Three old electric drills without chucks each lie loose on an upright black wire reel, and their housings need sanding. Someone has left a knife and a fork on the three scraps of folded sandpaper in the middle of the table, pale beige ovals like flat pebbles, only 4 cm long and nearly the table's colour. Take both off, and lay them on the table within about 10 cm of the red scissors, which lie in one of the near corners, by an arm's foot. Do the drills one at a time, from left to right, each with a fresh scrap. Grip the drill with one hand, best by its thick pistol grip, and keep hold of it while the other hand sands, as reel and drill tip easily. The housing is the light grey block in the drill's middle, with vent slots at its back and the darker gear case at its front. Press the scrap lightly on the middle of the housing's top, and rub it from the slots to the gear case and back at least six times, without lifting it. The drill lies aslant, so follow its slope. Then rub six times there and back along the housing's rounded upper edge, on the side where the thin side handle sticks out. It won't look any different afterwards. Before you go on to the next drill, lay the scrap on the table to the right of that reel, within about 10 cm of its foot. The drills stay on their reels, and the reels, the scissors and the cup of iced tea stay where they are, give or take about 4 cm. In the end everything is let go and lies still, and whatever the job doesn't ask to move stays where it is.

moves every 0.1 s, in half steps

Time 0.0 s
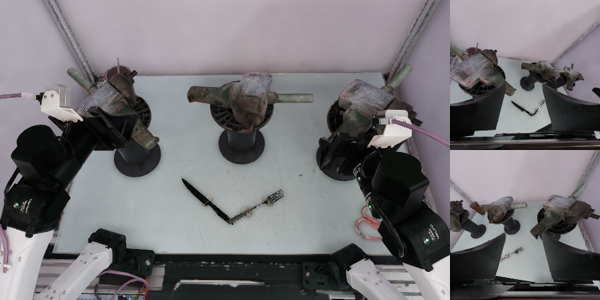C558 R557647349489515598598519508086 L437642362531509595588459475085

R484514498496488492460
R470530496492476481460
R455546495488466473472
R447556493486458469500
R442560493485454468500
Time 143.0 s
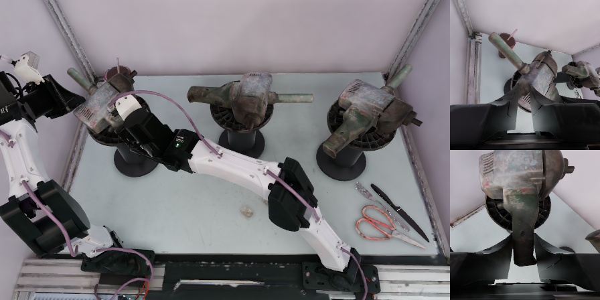C558 R434681380441542568571487569046 L395668398533541585588455487024

L531496509498508496490
L533496510498508493490
L533498513498508493490
L532500515496508492490
L530500516496508492490
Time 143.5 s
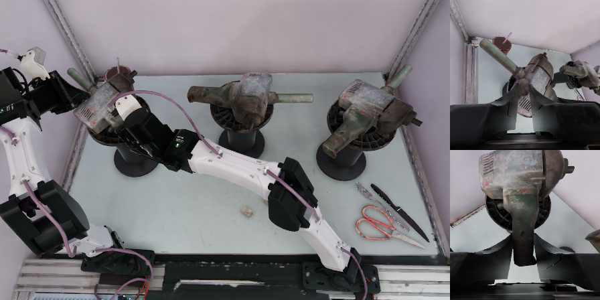C558 R434681380441542568571487569046 L399667401536539585588456483024

L529500518495508491490
L529500515495506491490
L530500516495506491490
L530500514493506492490
L530500516495506493490
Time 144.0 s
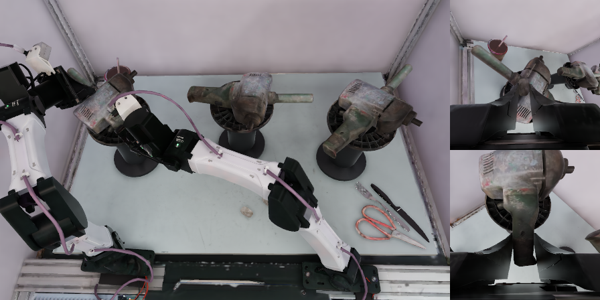C558 R434681380441542568571487569046 L402666404539537585587456480024

L530502516493506492490
L529502518493506492490
L529502518493506492490
L531502519493506492490
L529502518495506493490
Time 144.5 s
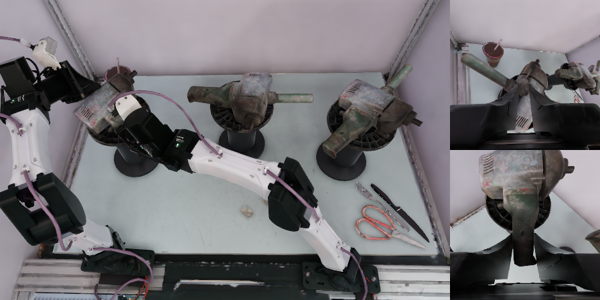C558 R434681380441542568571487569046 L405665407541536584586455477024

L529504518495506493490
L529504518495506493490
L531504519493506492490
L529504518492506494490
L519508505491502495490
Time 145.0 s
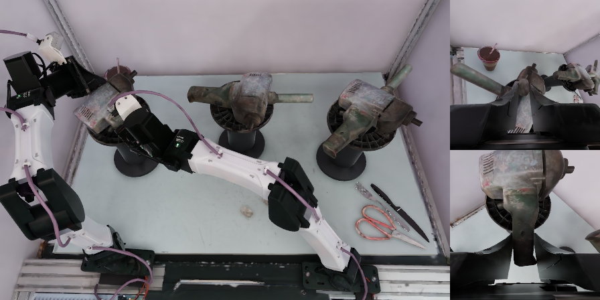C558 R434681380441542568571487569046 L409664411544534583585455473024

L508510493491500495490
L498514483488498496490
L492516478488496496490
L488518473488496496490
L486518466488494496490
L483520461485494496490
L479520458485494496490
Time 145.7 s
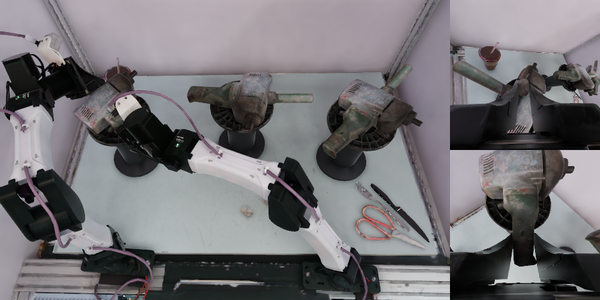C558 R434681380441542568571487569046 L408664410543534583585455474024

L482520458487494497490
L482520458487494497490
L485518458488496499490
L487518459487496497490
L485518460488496499490
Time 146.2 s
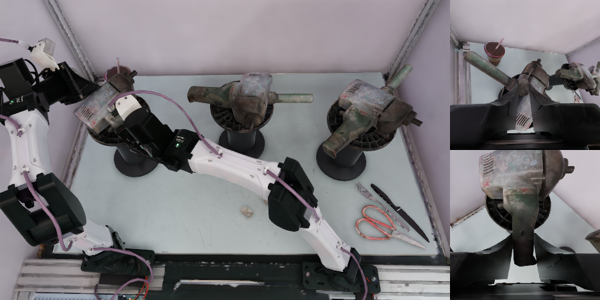C558 R434681380441542568571487569046 L404666407540536584586455478024

L487518459488496496490
L485516458488496496490
L485516458488496496490
L485516458490496497490
L488514457490496497490
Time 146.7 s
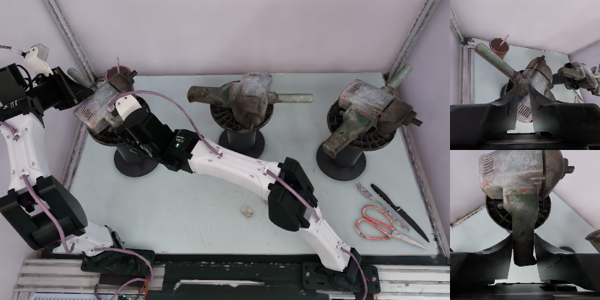C558 R434681380441542568571487569046 L400667403537538585587455482024

L488514457490496497490
L488512457490496497490
L489512459490496497490
L489512459490496497490
L489512459490496497490
